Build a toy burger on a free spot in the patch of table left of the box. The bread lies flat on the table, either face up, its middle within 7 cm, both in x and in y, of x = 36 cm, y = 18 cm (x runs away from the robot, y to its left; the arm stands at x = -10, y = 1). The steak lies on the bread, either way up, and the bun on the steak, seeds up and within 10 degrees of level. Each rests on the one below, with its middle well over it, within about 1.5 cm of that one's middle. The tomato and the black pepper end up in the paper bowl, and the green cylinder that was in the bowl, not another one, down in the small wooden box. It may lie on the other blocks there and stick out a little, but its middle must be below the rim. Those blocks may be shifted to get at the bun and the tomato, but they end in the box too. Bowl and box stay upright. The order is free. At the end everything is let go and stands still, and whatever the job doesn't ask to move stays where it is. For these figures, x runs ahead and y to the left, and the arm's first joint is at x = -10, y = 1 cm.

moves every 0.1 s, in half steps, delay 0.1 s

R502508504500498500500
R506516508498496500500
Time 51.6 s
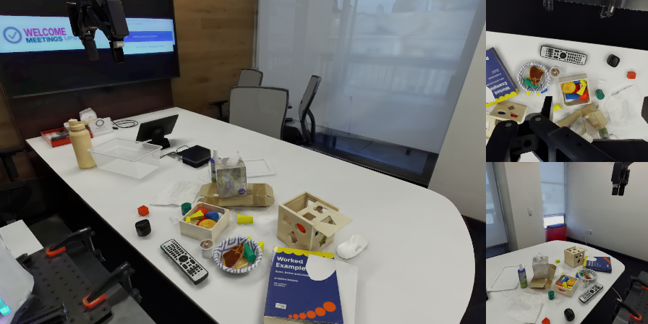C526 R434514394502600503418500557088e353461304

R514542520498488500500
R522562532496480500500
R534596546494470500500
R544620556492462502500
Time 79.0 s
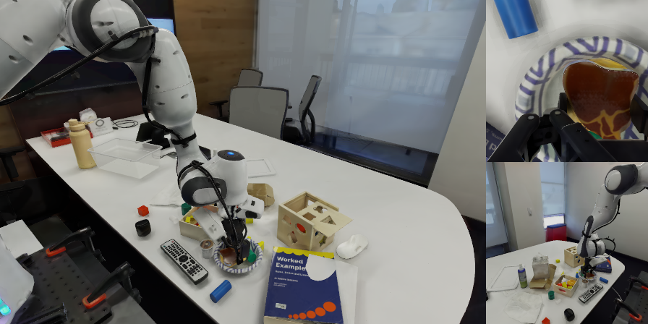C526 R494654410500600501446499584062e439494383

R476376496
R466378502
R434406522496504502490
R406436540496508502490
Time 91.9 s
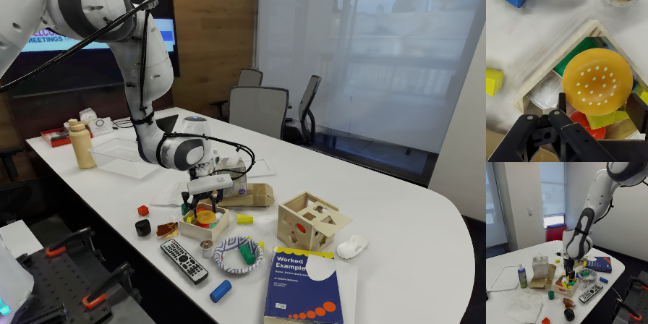C526 R467643446502600501407502463063e429488388

R380470496496434504490
R360490496496420504490
R364500500498416502490
R374504504500414502490
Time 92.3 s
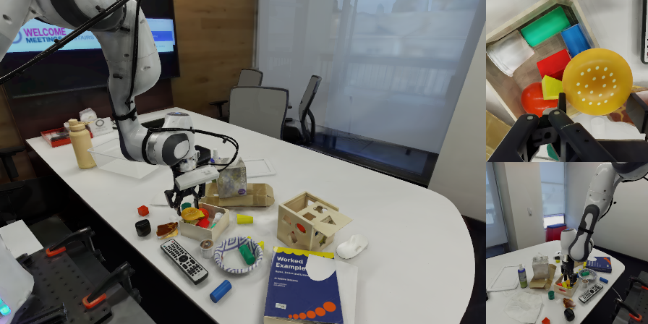C526 R448642446500600499426499433063e425483389

R394508504502428500490
R410514506502442500490
R434514506502458500490
R456514506502466500490
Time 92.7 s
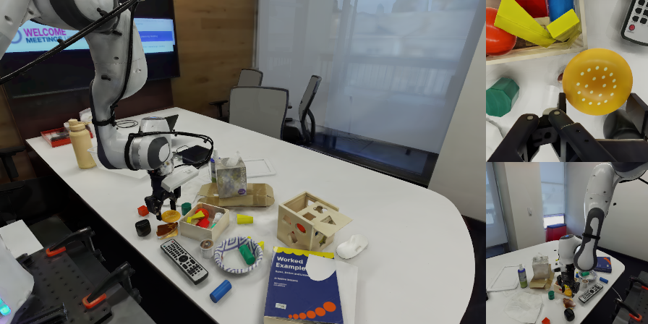C526 R432645446500600499448499414063e421484392

R482506506502478500490
R500498506502486500490
R510492506502492498490
R514490508504494498490
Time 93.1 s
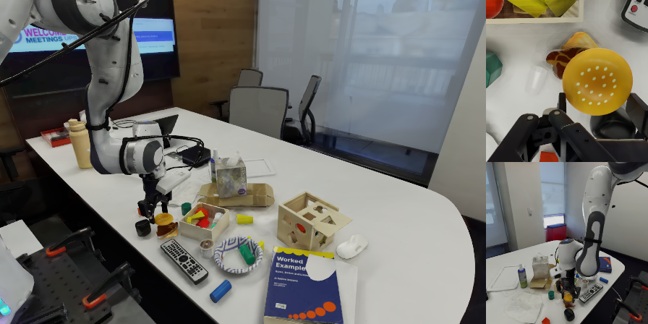C526 R427648446499600498457498410063e419485395

R512488510
R508488508
R506490506
R506490506
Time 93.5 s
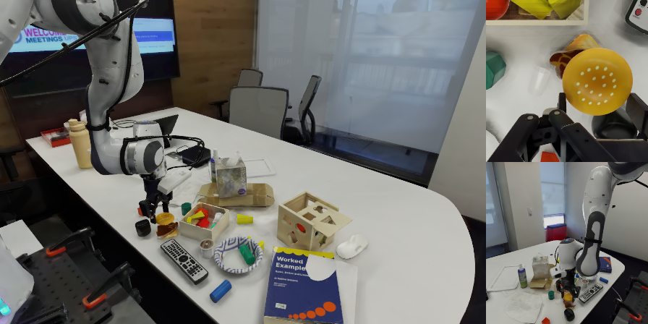C526 R428648447500600499458499409063e419485394

R506490504
R506492502
R504494500
R502496498
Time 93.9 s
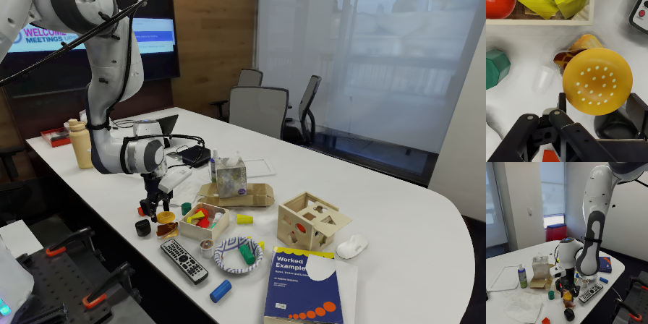C526 R428647447500600500459500409063e419485394

hold
R498500496
R498500496
R498500496498500502460
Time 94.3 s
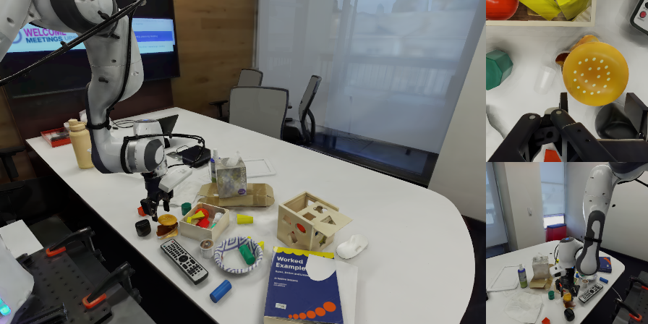C526 R429647448500600501459501409054e419485394

R498500496498502502460
R498500496498502502460
R500500500500500500461
R500500500500500500467
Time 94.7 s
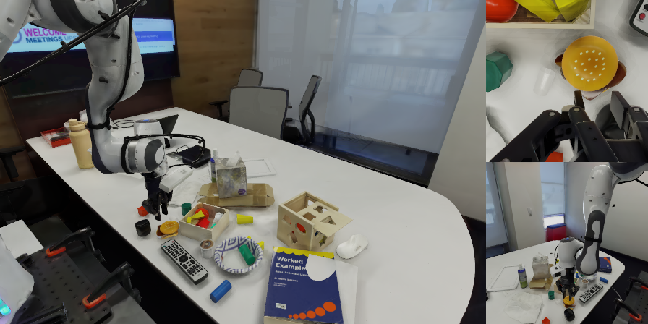C526 R429647447500600500459500409027e419485394

R498500500500500500473
R500500500500500500484
R498500500500500500494
hold
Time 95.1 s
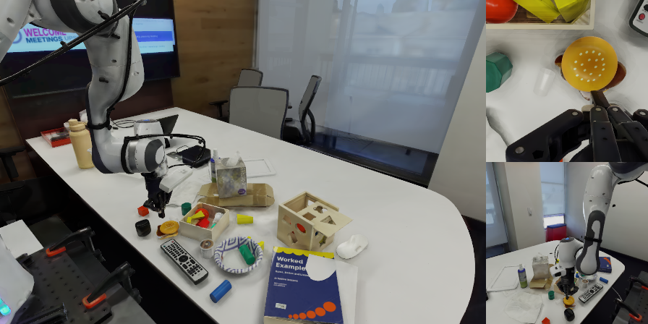C526 R429647447500600500459500409000e419485394

hold
R506502498500500500540
R514504496500500500540
R522506492498500500540
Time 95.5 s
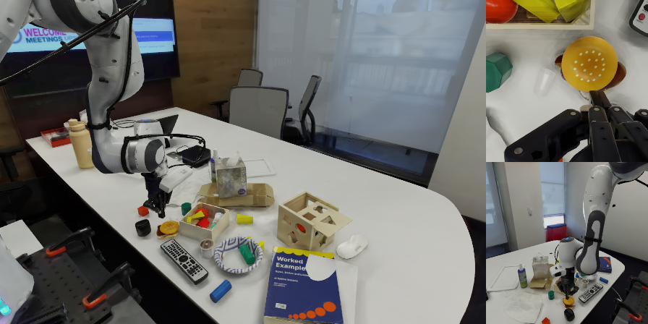C526 R429647447500600500459500409008e420485394

R530508490498500500540
R530510490498500500540
R530512494500500500540
R520512498500498500540
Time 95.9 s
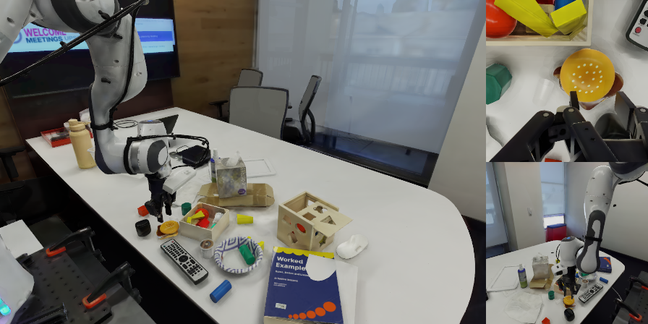C526 R433647445500600500458500409052e421485393

R512512502500498500530
R506512506500498500520
R504512508500498500511
R504510508
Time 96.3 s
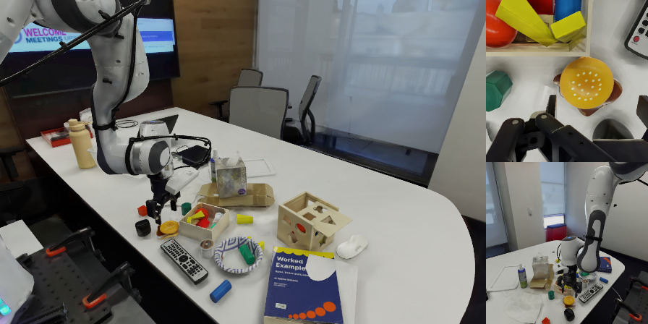C526 R434647444500600500459500409081e422485392

R504510508
R502510506
R502508504
R500506502
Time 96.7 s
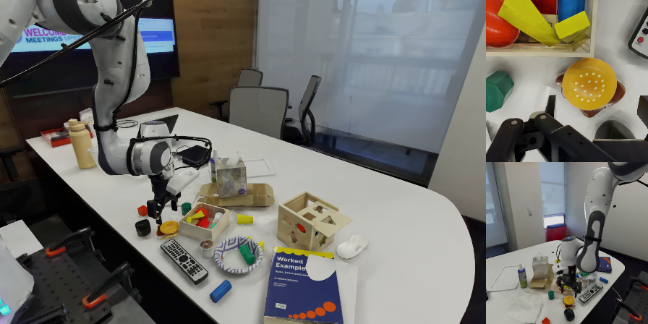C526 R435648445500600500459500409082e423486393

hold
hold
hold
hold
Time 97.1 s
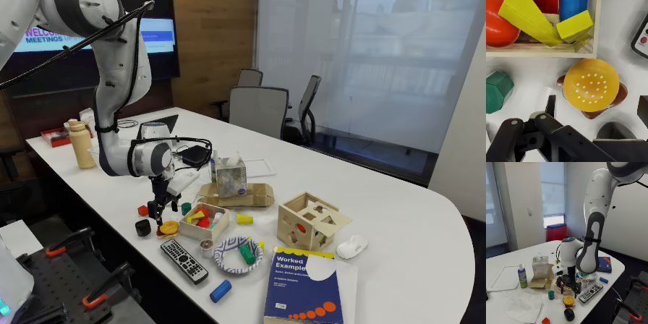C526 R435649445500600500460500408082e423487393

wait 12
R500502500
R500508500
R500512502
R502518502
R502524502
R502530504
R504534506
R506536508
R508538510
R508538512
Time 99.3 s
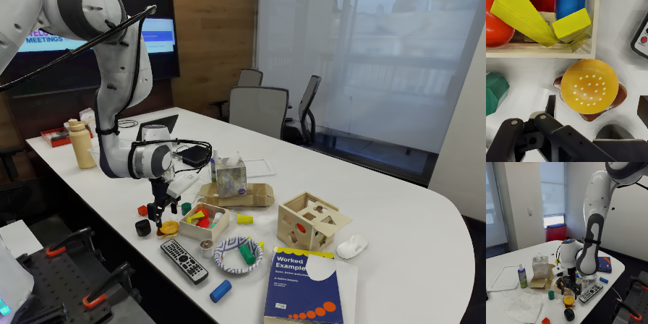C526 R434651445500600499460499408082e424489394

R508538512
R508538514
R508538514
R504534510
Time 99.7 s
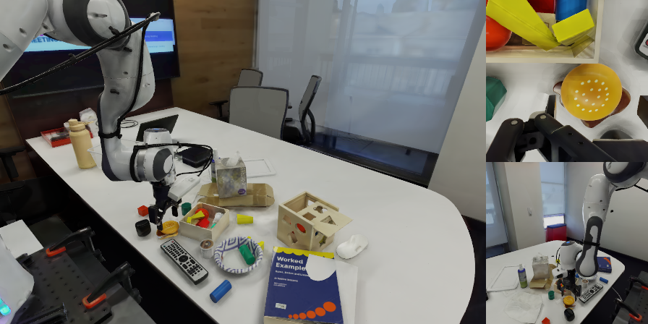C526 R435654445499600498460498409082e425491395

R502530506
R500526506
R500522506
R502520508
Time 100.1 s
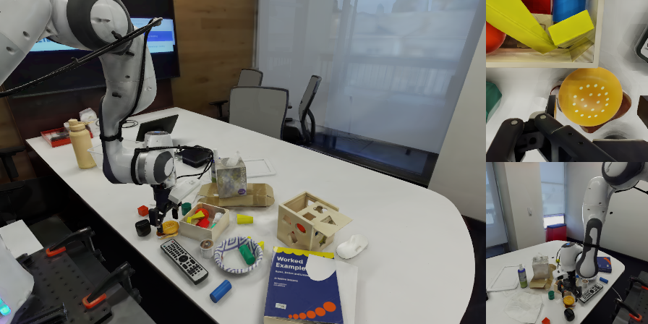C526 R435656444499600498460497408082e425492395

R502518508
R502518510
R502516510
R500516510
R500516510
R500516508
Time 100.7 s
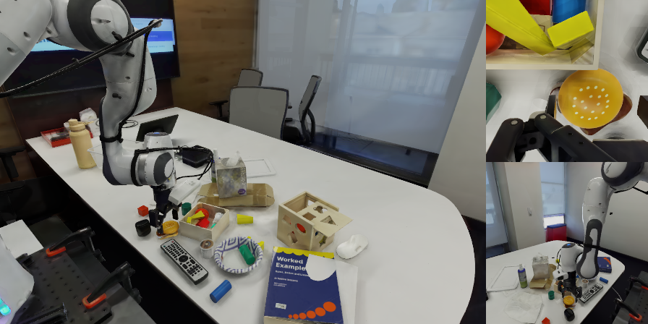C526 R435657444500600499460499409082e425493396

R500512508
R502506506
R504502504
R504498502
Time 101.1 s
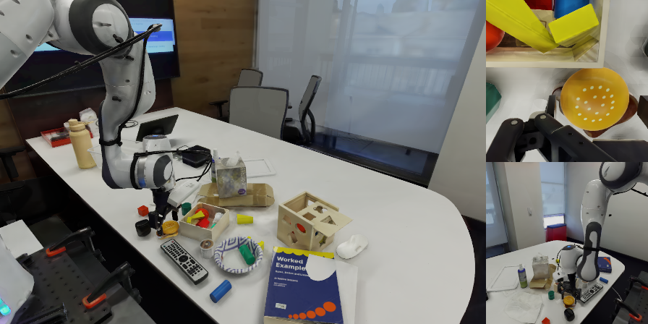C526 R434659445500600500459500409082e424495398

hold
hold
hold
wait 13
R498498498500500502460
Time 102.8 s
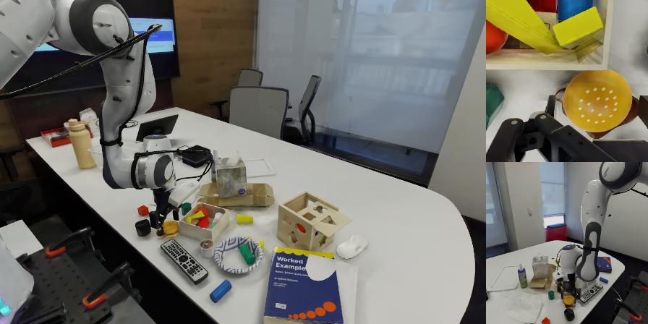C526 R435659445501600500459500409082e424495398

R498498498500500502460
R500498498500500502460
R500498498498500500460
R500498498498500500460
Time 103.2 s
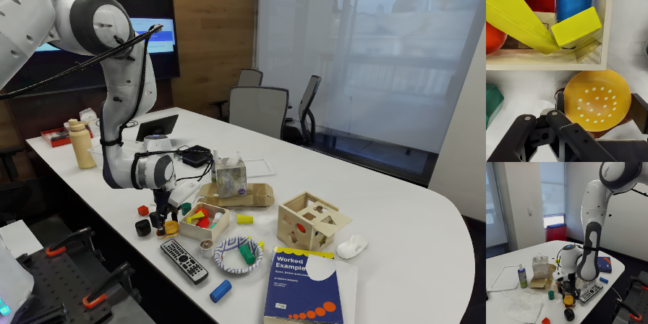C526 R435659445500600500459500409066e424495398

R500498498498500500460
R500498498498500500460
hold
hold
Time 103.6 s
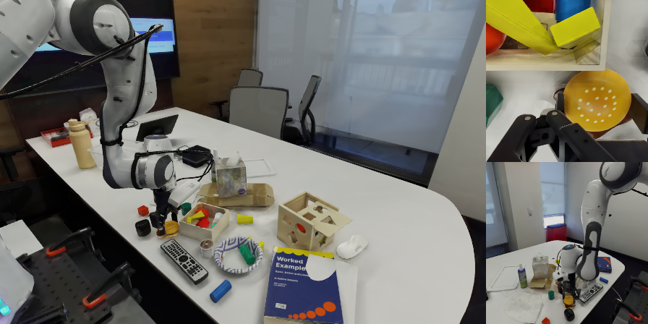C526 R435659445500600500459500409066e424495397

hold
hold
R500492500
R498486498
R494480500
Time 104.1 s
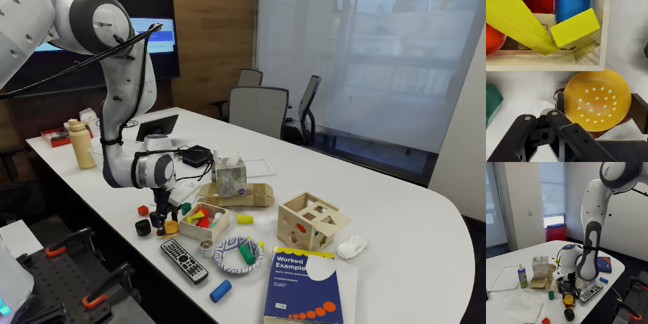C526 R435658445500600499459499409066e424494397

R490478502
R488486502
R488496502
R490508500
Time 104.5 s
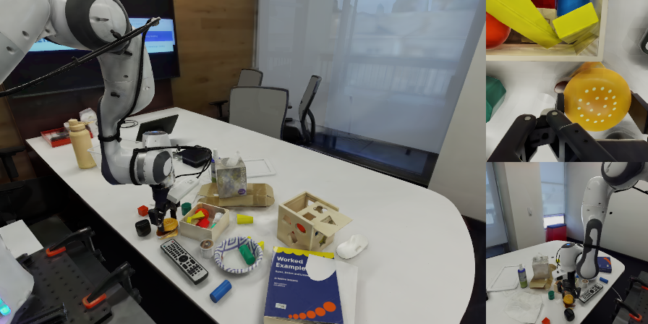C526 R434655446500600499460499409066e424492396

R494514498
R496518500
R496520500
R498520502
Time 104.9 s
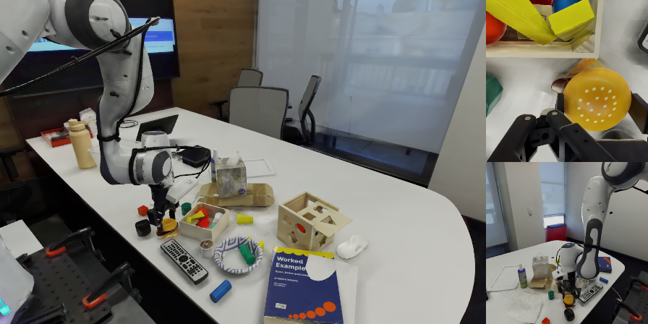C526 R433656445500600499460499408066e423492396

R498520502
R500518504
R500516506
R500516506
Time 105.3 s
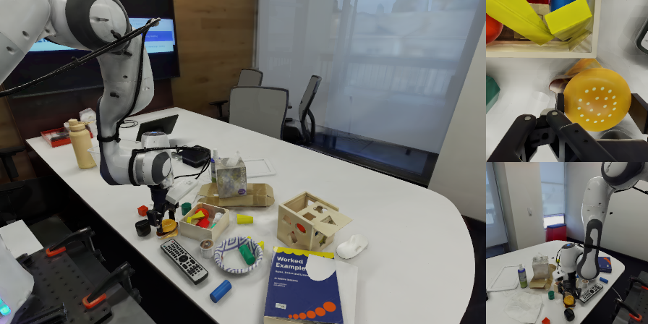C526 R433656445499600499460499408066e424492397

R500516506
R500516506
R502512508
R504508510
R504504510
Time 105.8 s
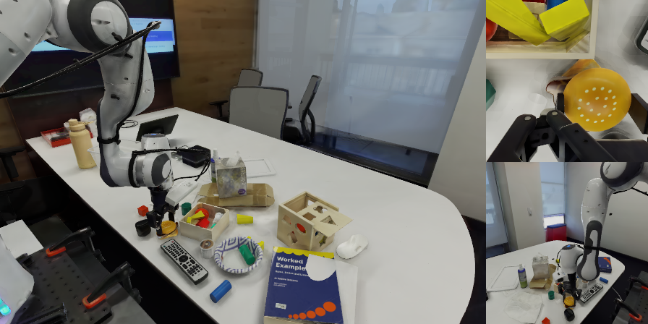C526 R432658445500600499459499409066e423494397

R502502506
hold
hold
hold
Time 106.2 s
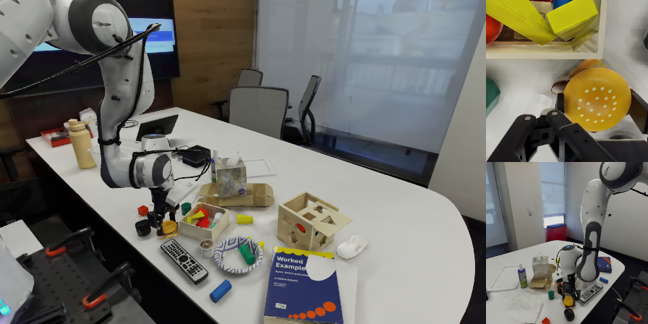C526 R433658446500600499459499409066e423494398

hold
R500498498500498500514
R500498498500498500513
R500498498500498500513
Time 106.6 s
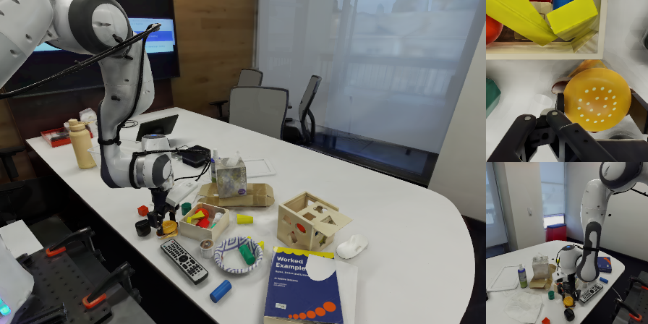C526 R433658446500600499459500409072e423494398

R500498498500498500506
hold
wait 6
R498488496
R498480494
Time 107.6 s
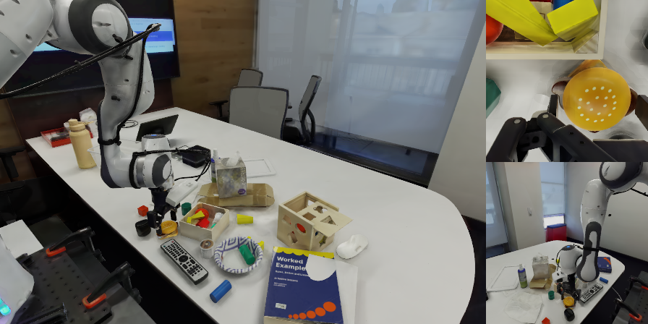C526 R433658446500600499459500409079e423494398

R496452490
R494426488
R496398488
R494380488
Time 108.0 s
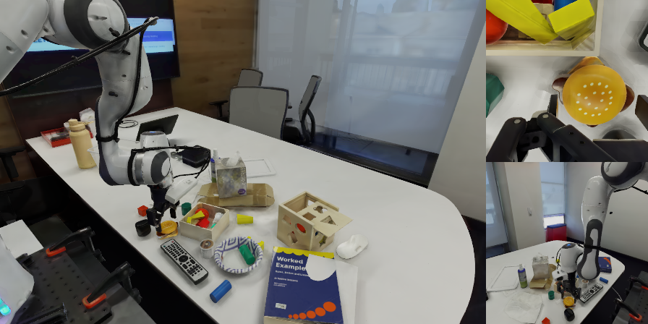C526 R433654446501600500459501409078e422490396

R510378478
R526382468
R560418448500516498500
R586452434504530494500
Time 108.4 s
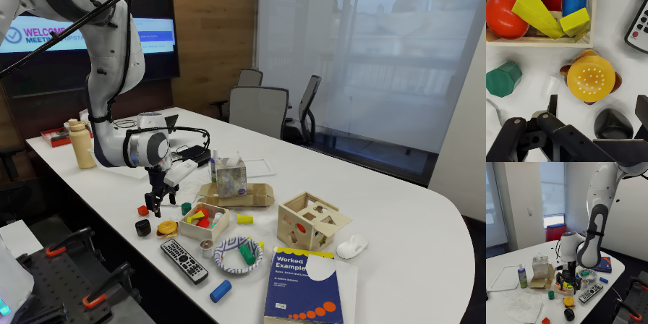C526 R437637445502600502458503409078e421479387

R616492420508540492500
R634518418512546490500
R646532418516550490462
R652542420516552490462
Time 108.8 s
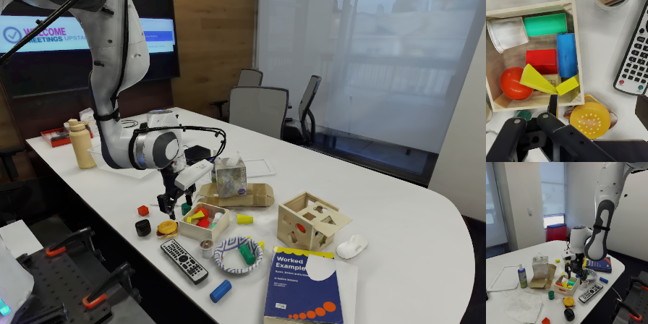C526 R457636433509599506443510418076e425477382

R654548424516552490465
R658554430516552490475
R654554440516550490485
R650554446516546490500
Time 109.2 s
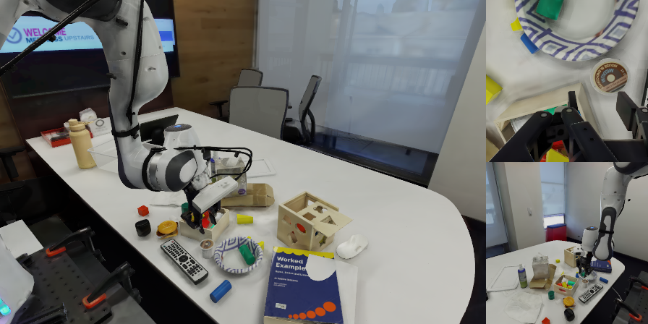C526 R480641419518598510427520435040e432482380

R626550458514540492500
R608546468514536492500
R578538482510528496500
R556530492508522498500
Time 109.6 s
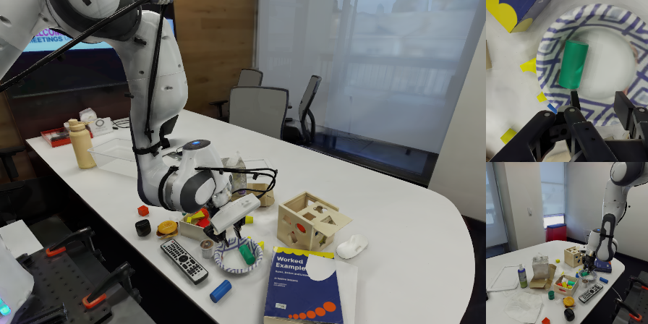C526 R495645412524596512419526447040e439489378

R532522502506514500500
R520516508506510500500
R510514510504510502500
R508514508504508502500
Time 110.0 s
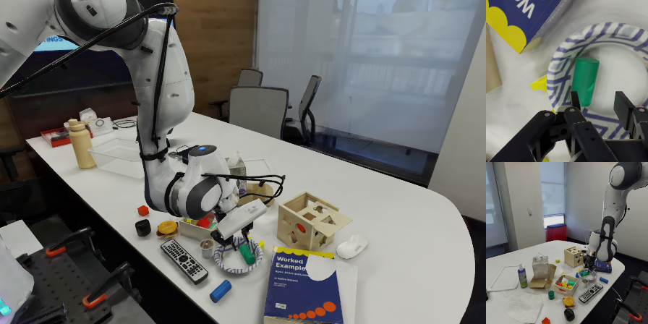C526 R500647411526596513417529451040e442492378

R506514506504508502500
R506514506504508502500
R504512506504506502500
R502510506
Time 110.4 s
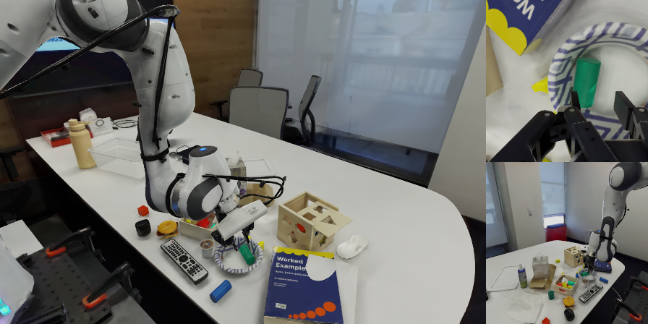C526 R500648411526596513416529454040e442493378

R502506504
hold
hold
hold
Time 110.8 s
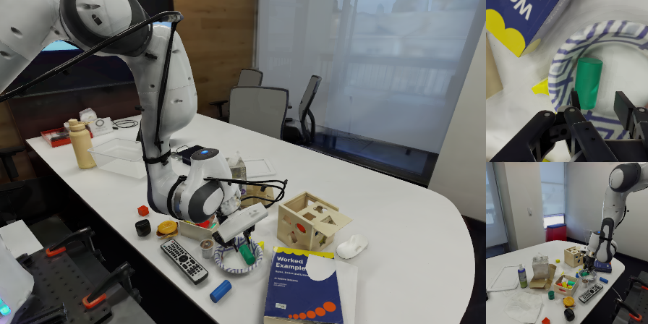C526 R501649412525596514415529455040e443494377

R498496500
R498496500
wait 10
R496498498
R496500498
R496500496
R496500498
hold
hold
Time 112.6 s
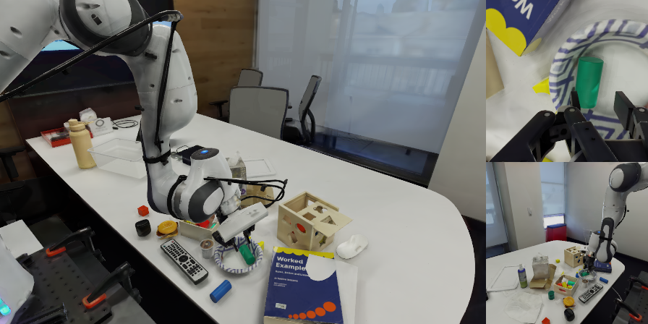C526 R501648412525596514415529455040e443494377

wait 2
R504504502498506500500
R506510502498512502500
R510514504498516502500
R510516504498516502500
R512520504498512502500
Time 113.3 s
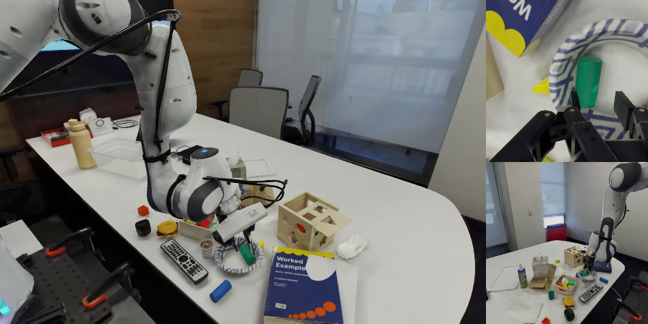C526 R501648412525596513414529458040e443494378

R514526506498510502500
R516530506498508500500
R518536506498508500500
R518540508498508500500
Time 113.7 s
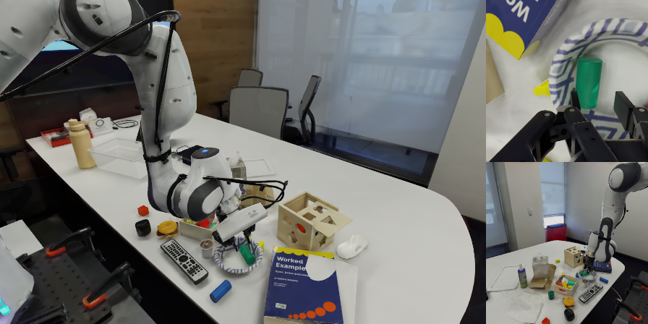C526 R501649412525596513413528459040e443494378

R520540508498508500500
R520540508498506500500
R520540508498506500500
R520540508498506500500
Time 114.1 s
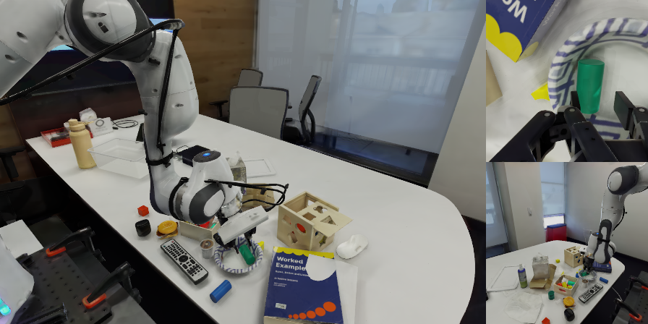C526 R502652413525596512413528459040e444497379

R520542508498506500500
R520542508498506500500
R520542508498506500500
R520540508498508500500
